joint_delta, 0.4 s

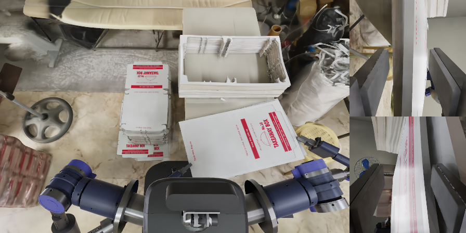R joints 89 -66 5 -48 67 129 -34, 314 -689 47, 57 81 -12, 5 -18 -98, 37. L joints 125 97 -44 -99 -41 -9 -17, 156 -18 22, 62 -77 -16, 3 -17 98, 32. Camera -11 58 1212, 37 0 -93, 0 -100 -1

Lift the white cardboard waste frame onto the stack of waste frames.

R500507495512496504499499 L498498503500498496495468
